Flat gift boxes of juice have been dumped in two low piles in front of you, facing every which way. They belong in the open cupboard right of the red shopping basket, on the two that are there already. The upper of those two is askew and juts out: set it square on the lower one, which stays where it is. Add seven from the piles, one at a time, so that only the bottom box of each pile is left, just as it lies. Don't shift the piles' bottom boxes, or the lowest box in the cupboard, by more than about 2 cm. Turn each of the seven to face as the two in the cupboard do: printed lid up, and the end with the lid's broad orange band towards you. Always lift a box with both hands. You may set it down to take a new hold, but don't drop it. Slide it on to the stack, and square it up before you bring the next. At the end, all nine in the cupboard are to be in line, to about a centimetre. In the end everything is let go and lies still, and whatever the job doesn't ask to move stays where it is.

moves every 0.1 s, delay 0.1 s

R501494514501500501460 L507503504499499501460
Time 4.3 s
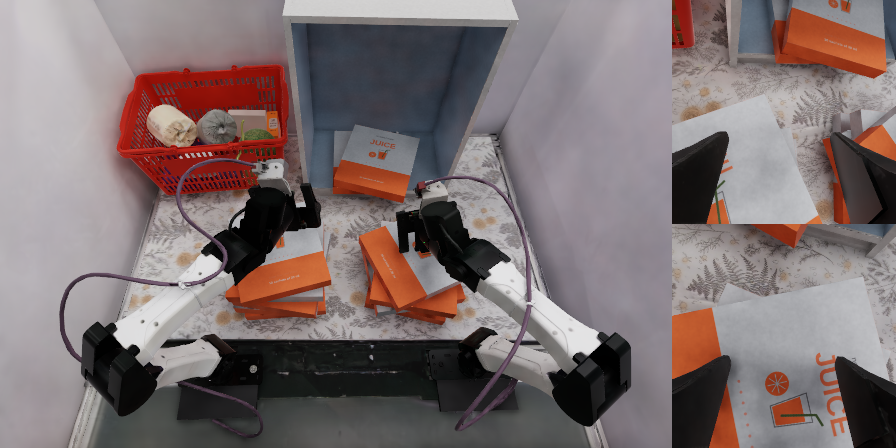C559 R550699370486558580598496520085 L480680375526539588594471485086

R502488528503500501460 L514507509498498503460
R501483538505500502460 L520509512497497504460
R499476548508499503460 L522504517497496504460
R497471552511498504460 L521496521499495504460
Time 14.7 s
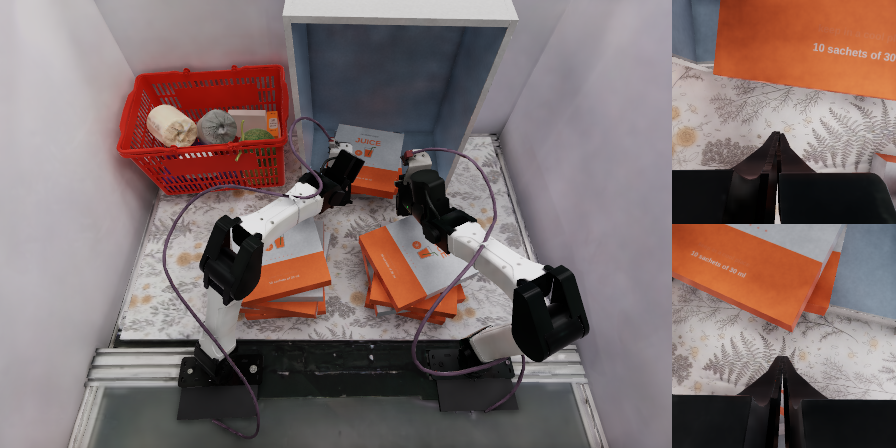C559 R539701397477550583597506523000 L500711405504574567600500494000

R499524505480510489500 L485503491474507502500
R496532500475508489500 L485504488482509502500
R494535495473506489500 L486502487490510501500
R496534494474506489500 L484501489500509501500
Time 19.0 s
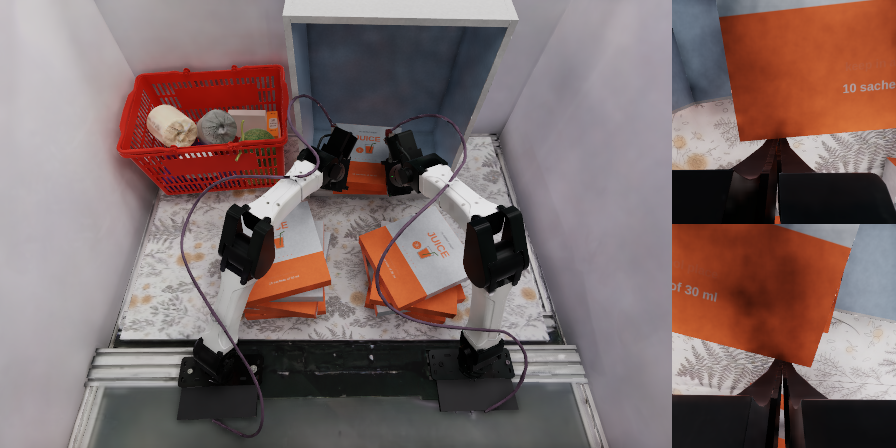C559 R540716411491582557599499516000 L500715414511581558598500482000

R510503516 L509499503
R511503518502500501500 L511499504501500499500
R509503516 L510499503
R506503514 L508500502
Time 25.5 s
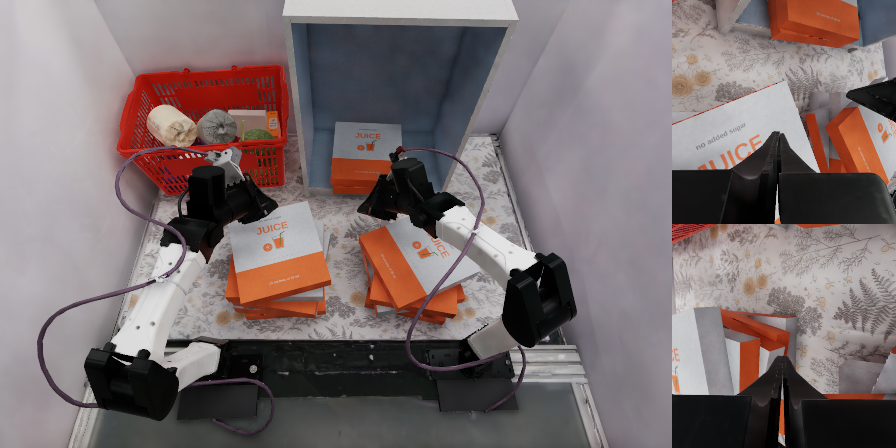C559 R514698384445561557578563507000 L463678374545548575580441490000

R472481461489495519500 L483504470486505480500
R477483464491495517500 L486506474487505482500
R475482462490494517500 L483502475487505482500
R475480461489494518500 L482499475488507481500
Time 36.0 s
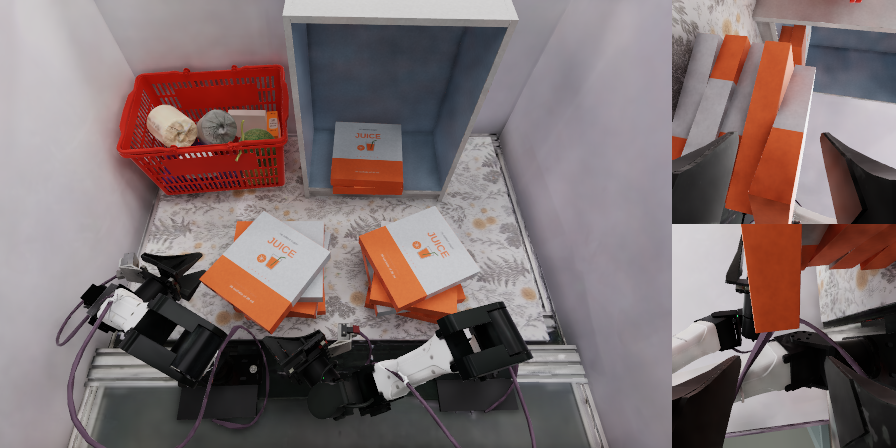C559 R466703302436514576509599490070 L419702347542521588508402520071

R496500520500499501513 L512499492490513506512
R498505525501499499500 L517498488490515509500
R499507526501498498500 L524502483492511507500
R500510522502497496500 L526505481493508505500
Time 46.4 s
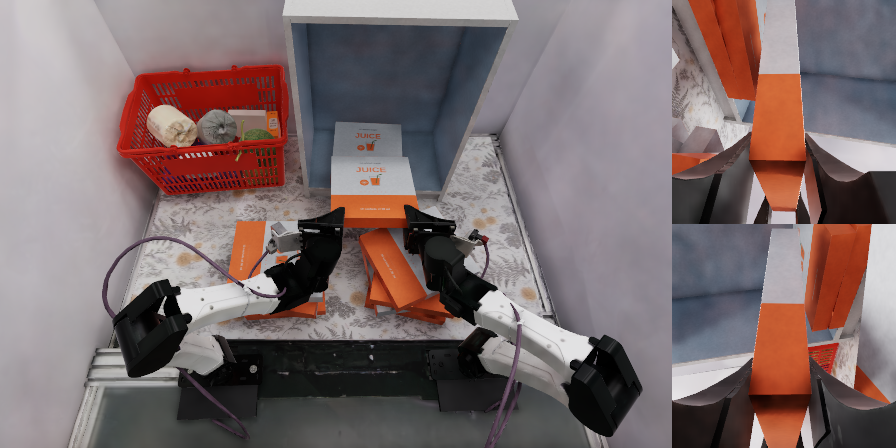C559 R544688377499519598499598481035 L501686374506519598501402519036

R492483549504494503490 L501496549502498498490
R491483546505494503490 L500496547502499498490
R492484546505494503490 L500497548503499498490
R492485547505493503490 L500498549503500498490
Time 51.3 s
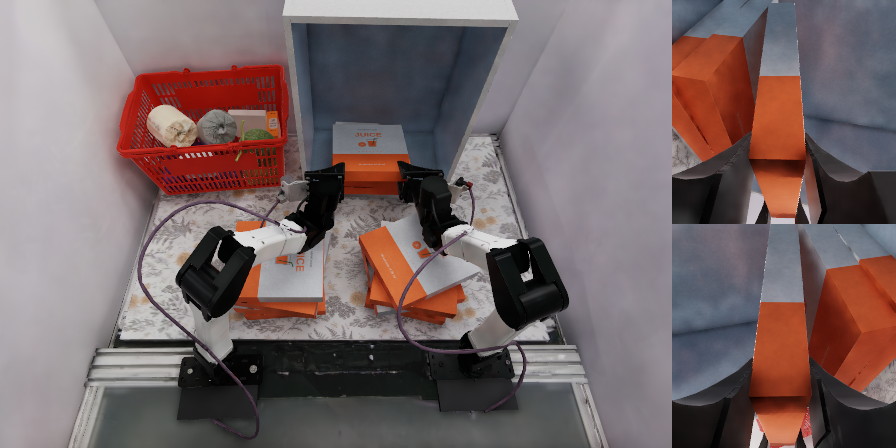C559 R544696416494523597499597477035 L501694413501523597500403523036

R502500500500501500540 L503499499500502499540
R501498501500501499515 L514504494499507500514
R501497501500500498511 L521506491498509501510
R501498501500500498507 L520506491498509501506
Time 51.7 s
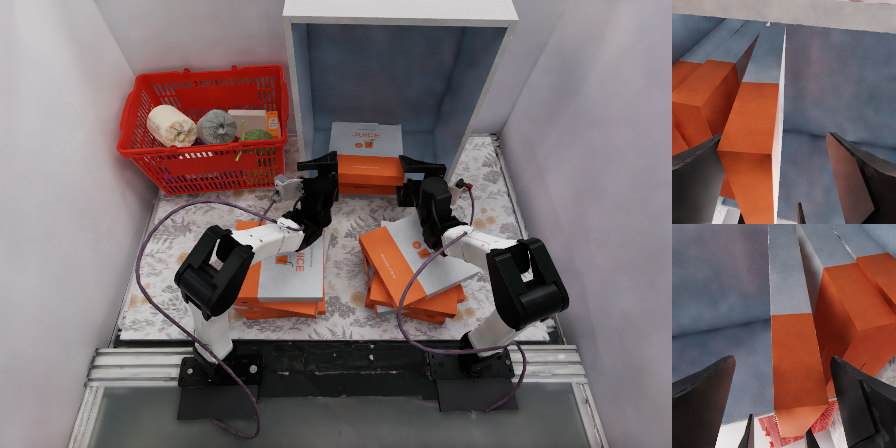C559 R544696415494523597497597477083 L496692415494520598497402520085

R501499502 L518506492498509501500
L515505493498507501500
L510505495498505501500
R502508502495503498500 L503514498492501504500
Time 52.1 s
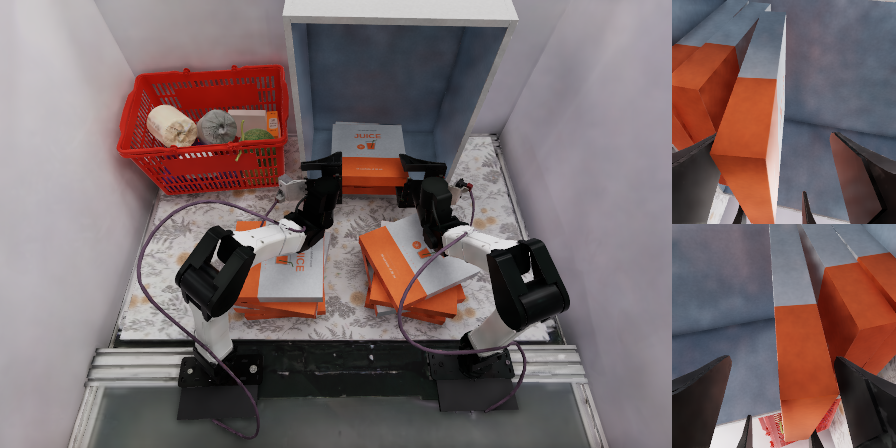C559 R544696415494523597498597477084 L500693413500521598498402521085

R504516502491506499500 L498523500487498506500
R502520504489506499500 L497528502482497509500
R499520505488506500500 L498527504479496509500
R497518504490504500500 L498521503483497507500
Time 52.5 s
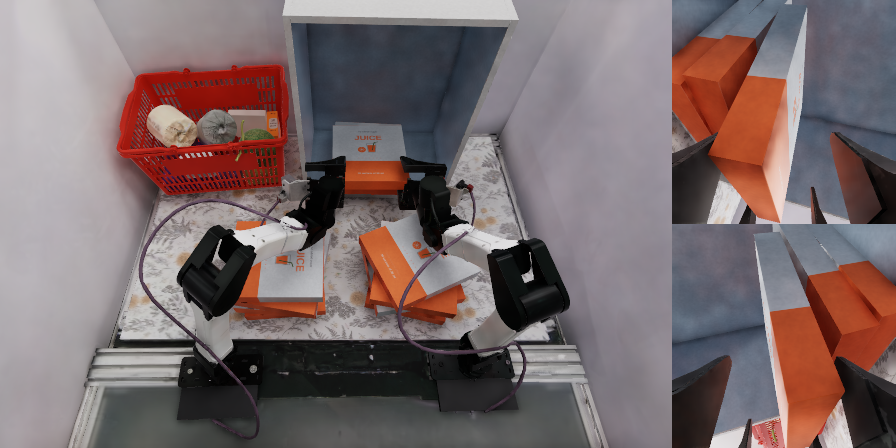C559 R546699415499530595499595470084 L502698413500532595504405532085

R496521503490504500500 L497521502484497507500
R496524503489504500500 L495522501485497506500
R496525503489504500500 L495522502485497507500
R497523503490503500500 L494519501487497506500
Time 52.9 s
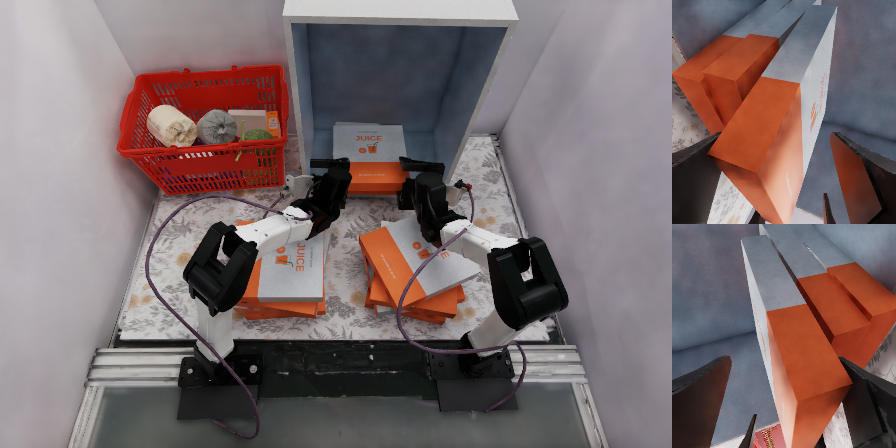C559 R545701416501536593500593464084 L503701414498542591508410542085

R498519505492503501500 L495515502489498505500
R498516506493502501500 L495512503490498505500
R498516508493502501500 L496512505489498506500
R499514509494502501500 L496510506490498506500
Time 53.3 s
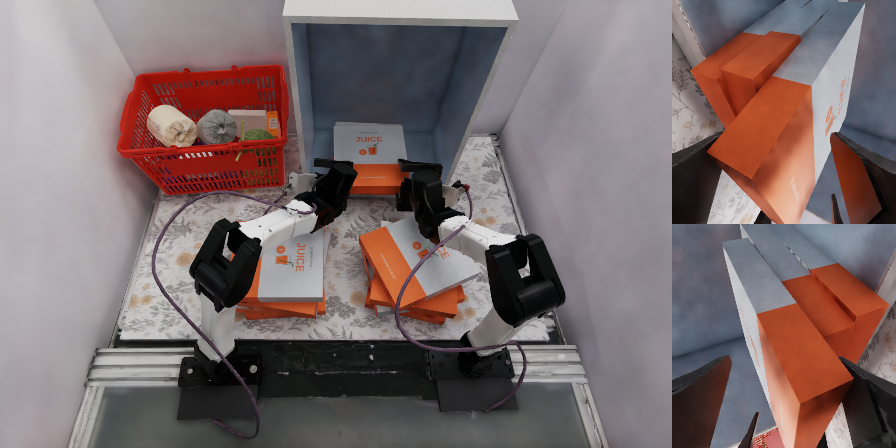C559 R545704416502542591500591458084 L505705415497552585513415552085

R499511508496502501500 L494506505493498504500
R500510506497502501500 L491505503495497503500
R499509505497501501500 L490504502497497502500
R500509505498501501500 L489504503497496502500
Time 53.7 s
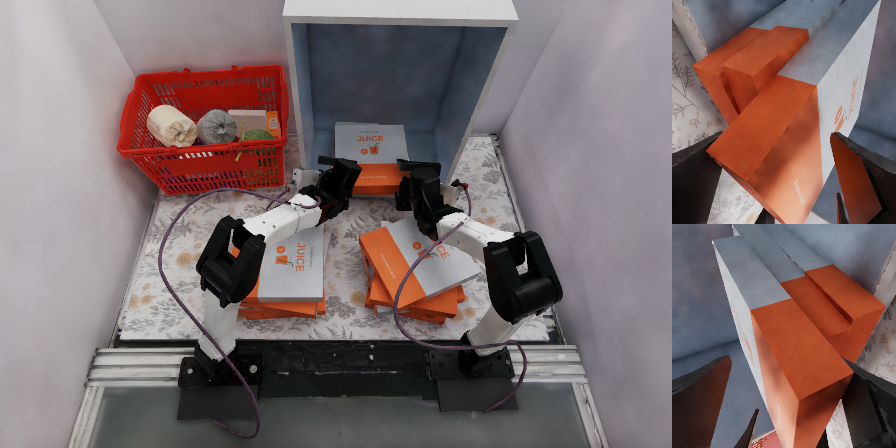C559 R545705417503544590500590456084 L506706415497555583515418555085

R500508505 L489504503497496502500
R499508505 L489504503497496502500
R499507504 L489504503498496502500
R499502503 L490504502499497502500
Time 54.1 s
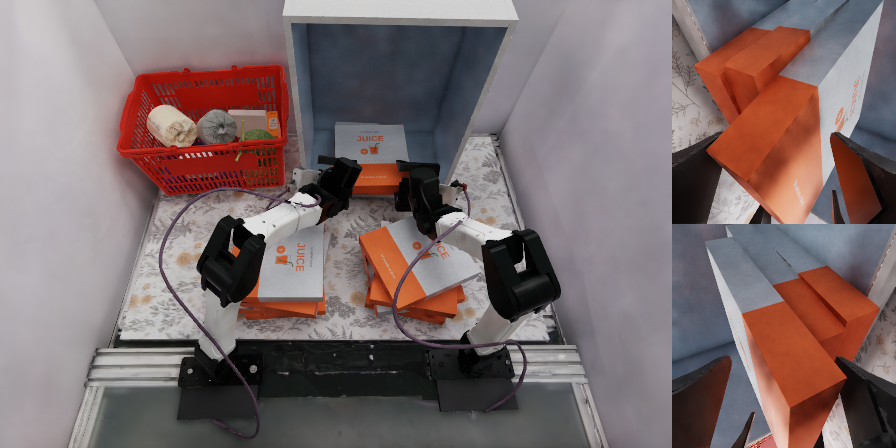C559 R545707418503545589500589455084 L506706415496556583514419556085

R499499502 L492503502499498502500
R499497501 L495503500
L497502500
L499502499
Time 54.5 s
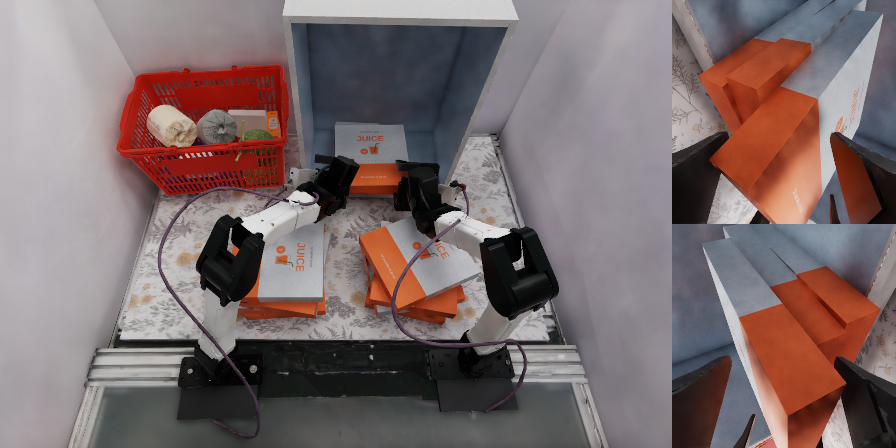C559 R544707418503545589499589455084 L504706416495557582513419557085

L500502499
L500502499
L501502499
L501502499
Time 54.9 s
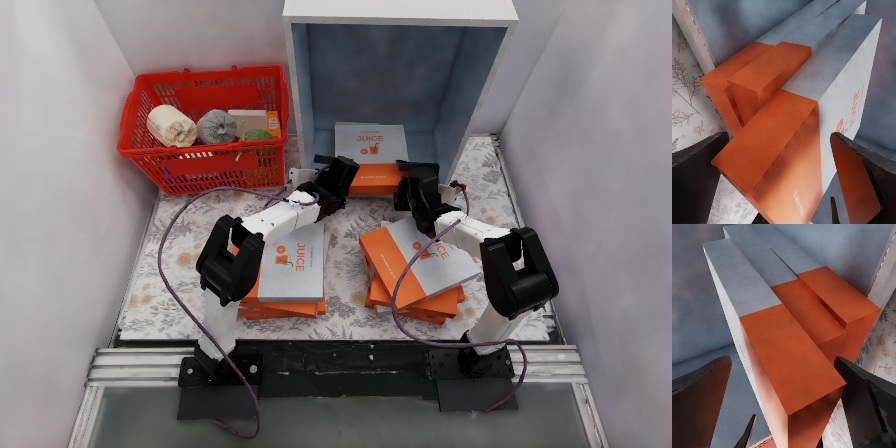C559 R544707418503545589499589455084 L503706416493557582514419557085

L501502499
L501501499
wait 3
R498491493493499502500 L504492489
R496482485485498504500 L508484479499502499500
R498480480479499504500 L506480475498502498500
R501480475476500503500 L505475473497501497500
R505488468476501502500 L501471473497501496500
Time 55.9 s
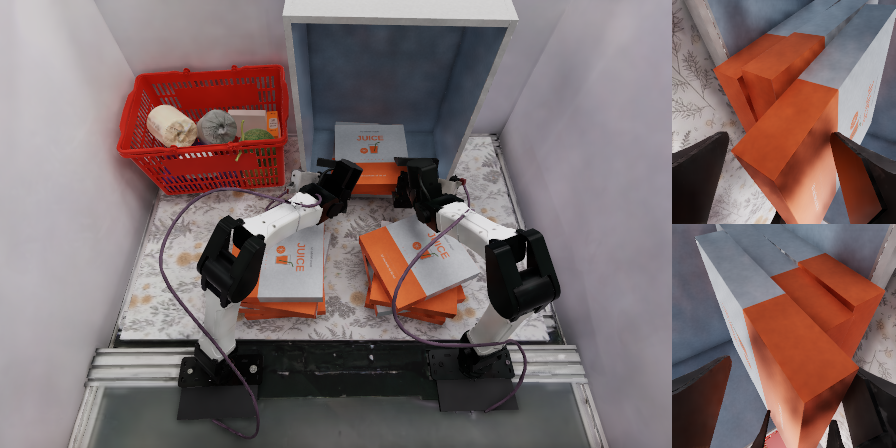C559 R543703417501557582498582443084 L505706412494559580516421560085

R507493466478502502500 L499475473496500497500
R507495470484502502500 L500478479497500497500
R508495474490502501500 L500483482497501497500
R508494478495502500500 L499485485497501497500
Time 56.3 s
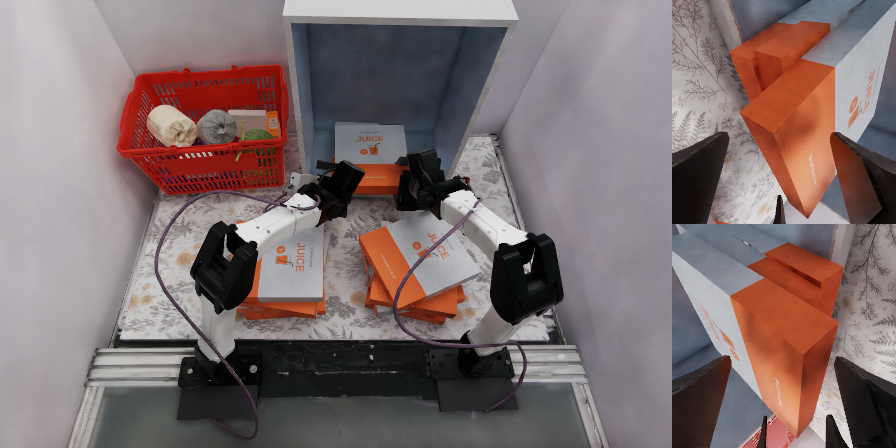C559 R543703411501570571497571430084 L504704407493563577517424563085

R508497479496502499500 L499485486498500497500
R508500480497502499500 L500483487498501497500
R509505480496502498500 L501483487498501496500
R510509480496502497500 L502482488499501496500
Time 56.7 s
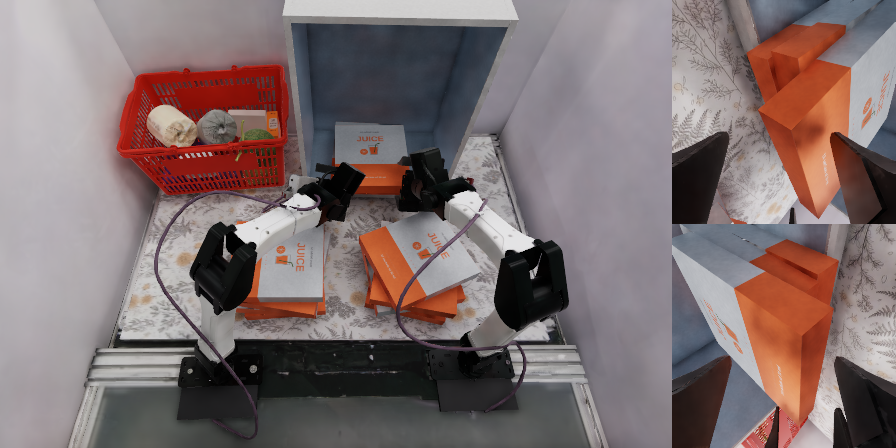C559 R544700408501570571495571430084 L503706404491566574519428566085

R511511480496502497500 L502482488499501496500
R510510481496502497500 L503481489499501495500
R509507483497502497500 L503480491500501495500
R508504487497502497500 L504479493501501494500
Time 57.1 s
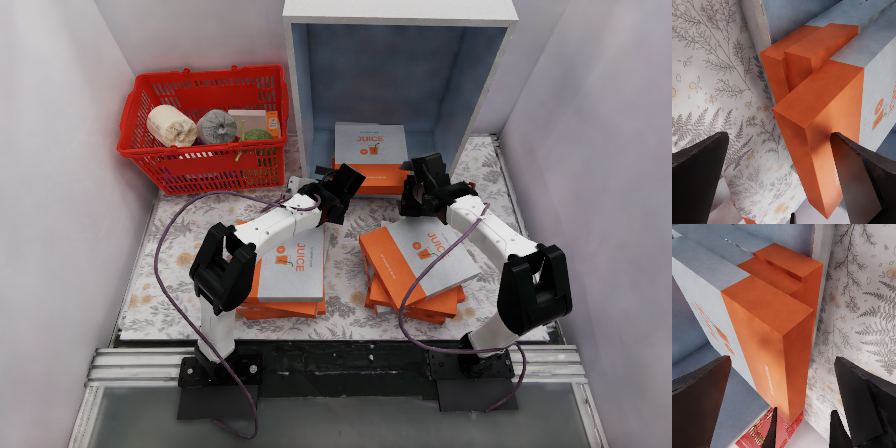C559 R545702405501572570496570428084 L502707402490569572521431569085

R507505488497502497500 L504478495502501494500
R507506488497502497500 L505478495502501494500
R507505489498502497500 L505478495502501494500
R507505489498502497500 L504480496502501495500
